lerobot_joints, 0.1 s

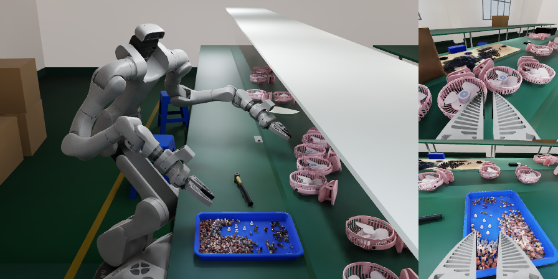R joints -73 -29 19 -146 19 -71 25, 480 -241 127, 70 30 -65, 42 -91 4, 45. L joints 90 24 -46 -122 -29 34 -31, 456 505 142, 89 -8 -45, -9 -100 0, 16. Base. Camera 1231 -1356 847, -53 78 -34, 83 56 0
{"right_j1.pos": -73.4, "right_j2.pos": -28.8, "right_j3.pos": 18.5, "right_j4.pos": -146.3, "right_j5.pos": 18.5, "right_j6.pos": -71.3, "right_j7.pos": 25.3, "right_grip.pos": 37, "left_j1.pos": 89.7, "left_j2.pos": 23.8, "left_j3.pos": -46.2, "left_j4.pos": -122.1, "left_j5.pos": -29.4, "left_j6.pos": 34.5, "left_j7.pos": -31.3, "left_grip.pos": 14, "forward.pos": 0.0, "left.pos": 0.0, "turn_left.pos": 0.0}

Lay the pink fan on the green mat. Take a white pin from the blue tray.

{"right_j1.pos": -70.2, "right_j2.pos": -33.5, "right_j3.pos": 17.3, "right_j4.pos": -142.0, "right_j5.pos": 23.9, "right_j6.pos": -71.1, "right_j7.pos": 23.6, "right_grip.pos": 30, "left_j1.pos": 87.3, "left_j2.pos": 26.8, "left_j3.pos": -46.3, "left_j4.pos": -116.8, "left_j5.pos": -29.4, "left_j6.pos": 33.4, "left_j7.pos": -33.1, "left_grip.pos": 14, "forward.pos": -0.2, "left.pos": 0.0, "turn_left.pos": 0.0}
